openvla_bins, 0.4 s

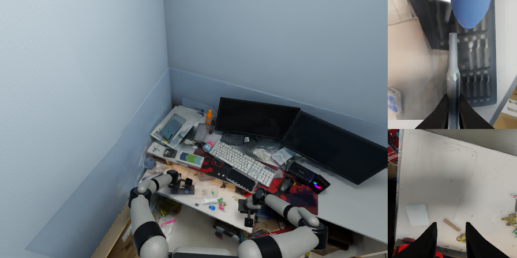R 298 485 1127, -3 65 76, -99 -12 7, 26. L -122 381 1274, -3 65 76, -15 75 -64, 9. Camera 1259, 3 -65 -76

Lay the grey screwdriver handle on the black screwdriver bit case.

128 128 128 128 128 128 77 128 132 133 128 128 128 10
